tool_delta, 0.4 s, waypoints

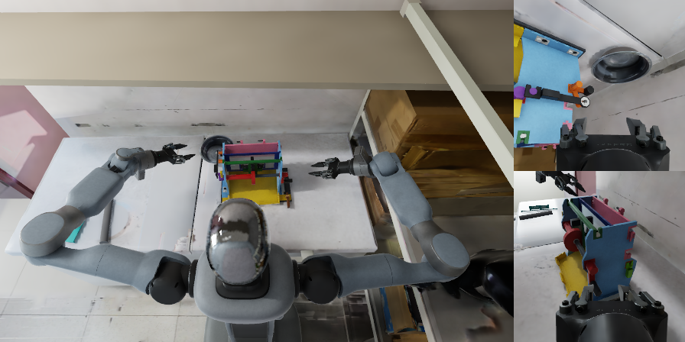R 230 952 650, -78 55 30, 36 0 93, 39. L -310 940 751, 65 47 60, -65 -6 76, 64. Camera 1177, -1 83 56, 100 1 0

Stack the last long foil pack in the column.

R500500500500500500501 L621542423473503475501
